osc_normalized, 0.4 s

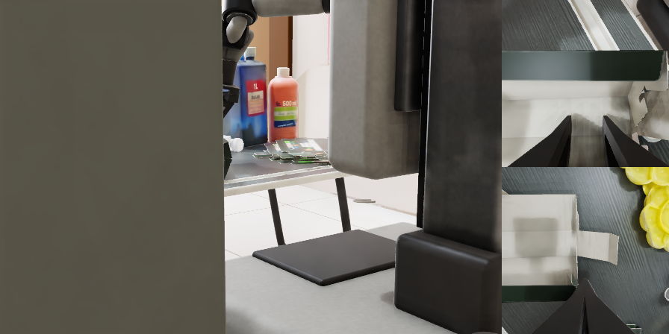R 546 -71 73, 13 15 -98, 93 -36 7, 0. L 439 7 15, -24 -62 -74, -92 38 -2, 25. Camera -611 626 247, 81 -56 -18, -57 -82 0

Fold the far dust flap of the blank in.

[0.007, 0.017, 0.029, -0.019, 0.004, 0.002, 1.00, -0.002, -0.003, 0.003, 0.000, 0.000, 0.000, 0.43]
